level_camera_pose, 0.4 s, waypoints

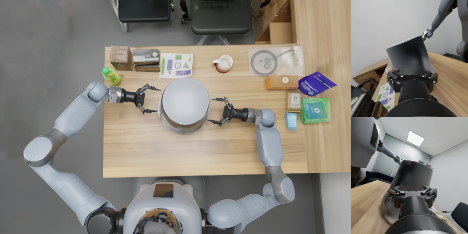R 164 1140 165, -99 -9 13, 15 -36 92, 103. L -76 1144 208, 95 30 -9, -19 36 -91, 103. Camera 2089, 0 99 11, 100 0 0
R541785291401491513515464592103 L481786302595530491481536409103

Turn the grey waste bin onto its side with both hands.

R540785291401491512515464592096 L483786302595530489478534409096
